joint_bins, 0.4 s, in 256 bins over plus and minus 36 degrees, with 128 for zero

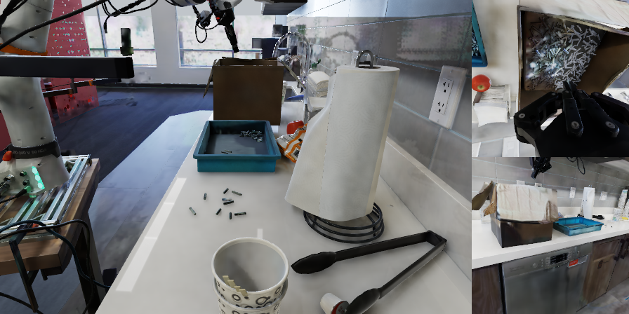R joints 14 20 11 -84 -3 130 32, 713 308 316, 38 20 -90, 9 96 25, 5. Camera 383 -968 380, 23 89 -39, 97 -25 0

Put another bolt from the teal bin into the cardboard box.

131 132 128 132 125 130 132 1
